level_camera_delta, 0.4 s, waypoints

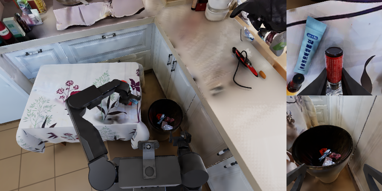R 252 1131 398, -5 34 94, 100 -1 6, 99. L -113 1030 575, 0 100 -3, -16 -3 -99, 22. Camera 1054, 1 85 53, 100 -1 0

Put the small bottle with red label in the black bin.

R499500500500500500500 L512430506503500501495
